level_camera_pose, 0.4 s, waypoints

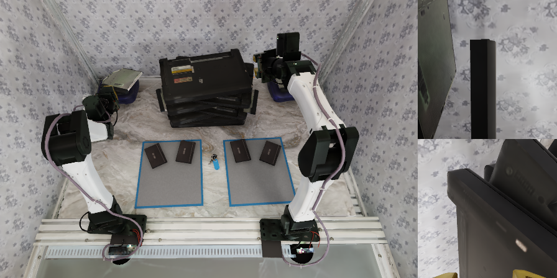R 171 569 645, -33 57 76, 18 82 -54, 25. L -421 713 657, -4 11 99, -2 -99 11, 11. Camera 853, -1 87 50, 100 1 0
R543642411467557576518582446025 L395678414496511599498401511011

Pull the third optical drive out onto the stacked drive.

R557638404443532576514594470034 L390671415470504595499400504000
